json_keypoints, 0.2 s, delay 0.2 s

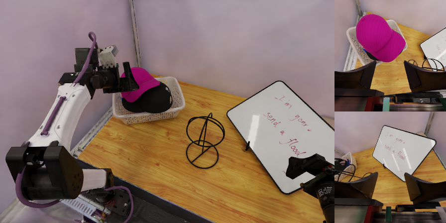R 262 -278 236, 98 6 -21, 0 -96 -29, 85. L 327 369 278, 87 -9 -49, 9 -94 33, 85. Camera -121 -4 732, 62 28 -73, 41 -91 -1
{"right": {"points": [145.1, -285.0, 260.7, 262.5, -227.6, 251.0, 262.2, -328.3, 220.8]}, "left": {"points": [222.4, 380.2, 336.7, 331.4, 320.1, 295.8, 321.9, 418.7, 260.6]}}

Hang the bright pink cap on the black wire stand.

{"left": {"points": [275.7, 433.1, 359.5, 381.6, 366.2, 321.3, 376.4, 463.4, 281.4]}}
